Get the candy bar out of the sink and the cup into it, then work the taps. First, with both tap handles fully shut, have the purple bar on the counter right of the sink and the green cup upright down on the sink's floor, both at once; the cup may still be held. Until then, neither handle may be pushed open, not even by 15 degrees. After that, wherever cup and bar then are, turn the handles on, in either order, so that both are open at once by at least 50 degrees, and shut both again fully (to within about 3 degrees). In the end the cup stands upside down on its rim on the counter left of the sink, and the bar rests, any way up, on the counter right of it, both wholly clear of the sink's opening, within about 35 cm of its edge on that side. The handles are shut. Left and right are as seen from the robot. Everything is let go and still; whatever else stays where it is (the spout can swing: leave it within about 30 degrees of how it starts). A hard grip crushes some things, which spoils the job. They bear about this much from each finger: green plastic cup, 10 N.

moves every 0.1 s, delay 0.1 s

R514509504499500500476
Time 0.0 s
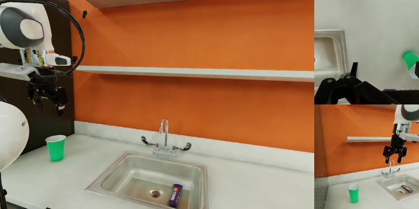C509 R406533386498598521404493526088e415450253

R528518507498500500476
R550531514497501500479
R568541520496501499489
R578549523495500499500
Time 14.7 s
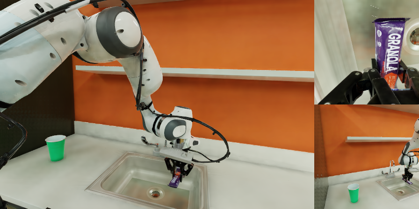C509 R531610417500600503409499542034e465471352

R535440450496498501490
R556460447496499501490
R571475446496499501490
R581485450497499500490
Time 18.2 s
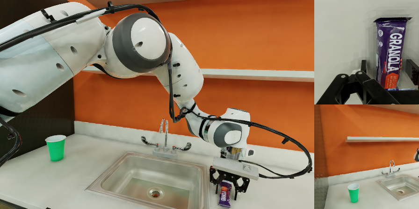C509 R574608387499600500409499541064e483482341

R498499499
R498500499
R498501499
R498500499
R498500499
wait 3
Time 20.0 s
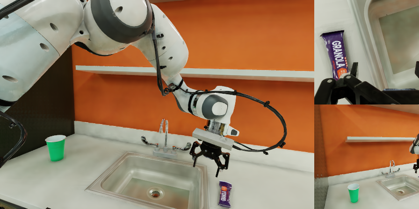C509 R550589395483598495417488555088e472467341

R406492521491525516500
R407490522491525516500
R407489523491525516500
R407489524491525517500
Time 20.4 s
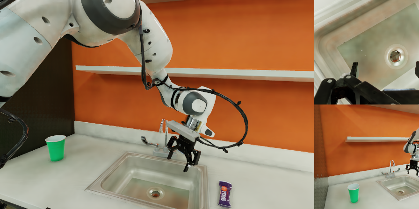C509 R521588403465593491433481572088e465462343

R407490524491525517500
R407491525490525516500
R407492525490525516500
R407492525490524516500
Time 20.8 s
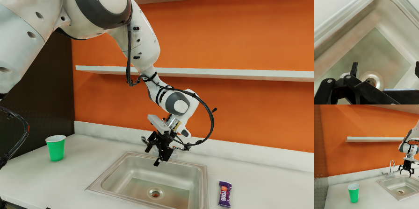C509 R492585411448585494455478586088e459459344

R407493524490524516500
R408494524489524516500
R409495525489524516500
R411497526489524515500
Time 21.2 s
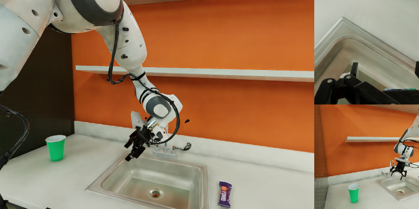C509 R459584419431572501480480596088e453456345

R412499527489524514500
R413501528489524514500
R413501528489524514500
R414502528489523513500
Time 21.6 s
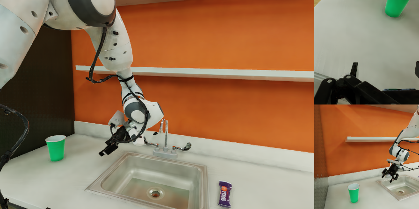C509 R430583427420560511504487599088e448455346

R415503528489523513500
R423505526491519510500
R431508525492515507500
R446511522493510504500
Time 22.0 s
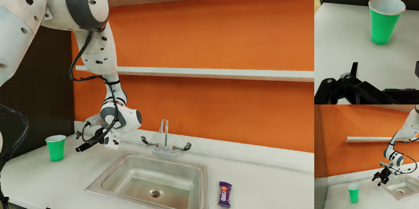C509 R407583433416551520520494598088e443455348

R455513521495507502500
R474512518496506501500
R488510515496505501500
R499508513497505501500
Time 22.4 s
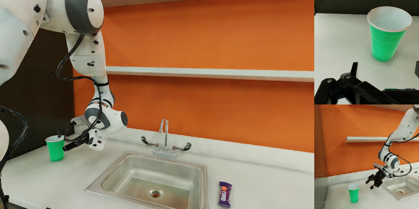C509 R392585435416550522524497597088e439456351

R503506513497505501500
R504506513497504501500
R503505513497504501500
R502505512498503501500
